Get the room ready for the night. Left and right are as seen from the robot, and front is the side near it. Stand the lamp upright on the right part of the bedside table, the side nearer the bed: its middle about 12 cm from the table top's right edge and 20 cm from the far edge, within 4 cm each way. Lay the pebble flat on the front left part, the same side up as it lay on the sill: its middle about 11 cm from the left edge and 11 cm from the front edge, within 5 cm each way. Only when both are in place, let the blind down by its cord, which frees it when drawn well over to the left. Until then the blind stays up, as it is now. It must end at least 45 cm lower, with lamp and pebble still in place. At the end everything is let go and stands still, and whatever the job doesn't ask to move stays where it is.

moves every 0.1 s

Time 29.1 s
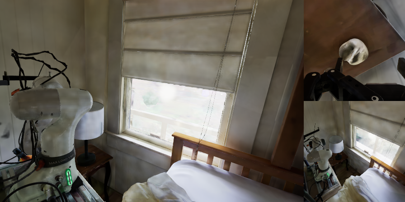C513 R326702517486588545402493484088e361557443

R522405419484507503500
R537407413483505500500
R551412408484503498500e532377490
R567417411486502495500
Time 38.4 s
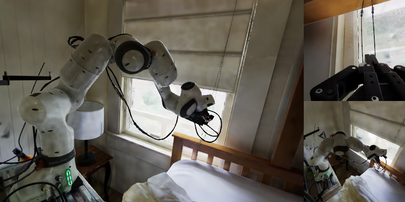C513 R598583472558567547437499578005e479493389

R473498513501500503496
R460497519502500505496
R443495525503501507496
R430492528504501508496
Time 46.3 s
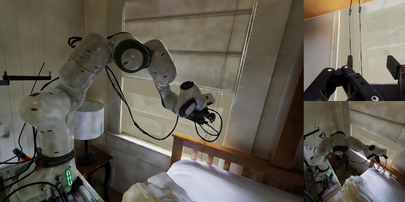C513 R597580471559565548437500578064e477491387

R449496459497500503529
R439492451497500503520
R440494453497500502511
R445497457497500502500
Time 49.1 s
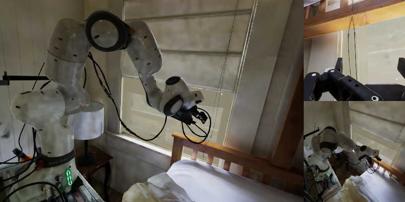C513 R576576454558567547438500578088e463478376

done
